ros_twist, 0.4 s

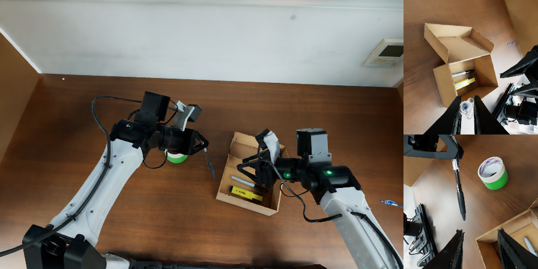R 290 -76 225, 24 81 -53, 69 -53 -50, 35. L 342 38 243, 17 -77 -61, -42 -62 66, 12. Camera 69 33 848, 45 2 -89, 5 -100 0

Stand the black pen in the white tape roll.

right_twist: {linear: {x: -0.006, y: -0.108, z: -0.028}, angular: {x: -0.04, y: 0.18, z: -0.43}}
right_gripper: {position: 0.035}
left_twist: {linear: {x: 0.021, y: 0.016, z: -0.007}, angular: {x: 0.10, y: -0.05, z: 0.02}}
left_gripper: {position: 0.008}
